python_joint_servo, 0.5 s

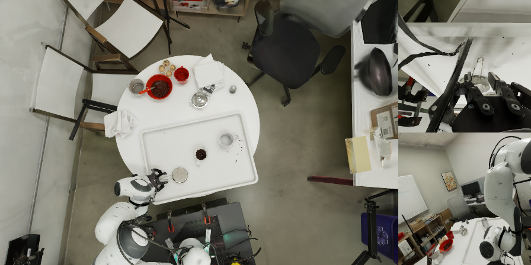R joints 49 41 -24 -133 -32 150 150, 409 63 31, -2 -59 -81, 100 -3 0, 42. Camera 419 -137 1506, 14 -4 -99, -23 -97 0
arm.servo_j([0.859, 0.721, -0.425, -2.326, -0.551, 2.612, 2.626])
arm.gripper.move(0.042)

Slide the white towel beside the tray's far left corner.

arm.servo_j([0.861, 0.739, -0.426, -2.308, -0.546, 2.602, 2.618])
